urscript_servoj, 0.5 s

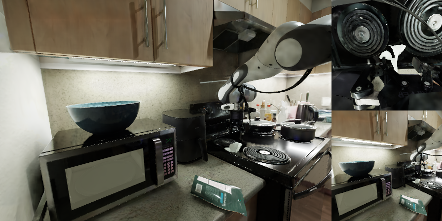R joints -8 34 -28 -92 18 123 -124, 590 -359 149, 1 -2 -100, -99 12 -1, 69. Camera 176 458 446, 81 -57 -14, -58 -82 -4
servoj([-0.1346, 0.5968, -0.4956, -1.6091, 0.3137, 2.1469, -2.1560])
rq_move(57)

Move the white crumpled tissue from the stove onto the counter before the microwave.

servoj([-0.1404, 0.6354, -0.4873, -1.5691, 0.3455, 2.1217, -2.1431])
rq_move(59)
